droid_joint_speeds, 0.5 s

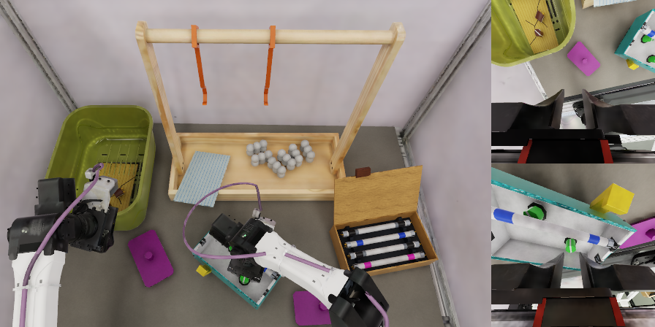R joints 52 111 92 -68 9 72, 220 -10 97, 11 -5 -99, -35 -94 1, 34. L joints 8 77 88 -77 10 21, 264 330 251, 41 -10 -91, -25 -97 0, 40. Camera 4 -2 1050, 50 0 -86, 1 -100 1

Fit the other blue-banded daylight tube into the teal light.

[0.00, -0.01, 0.00, -0.01, -0.01, 0.00, 0.61, 0.00, 0.00, 0.00, 0.00, 0.00, 0.00, 0.55]
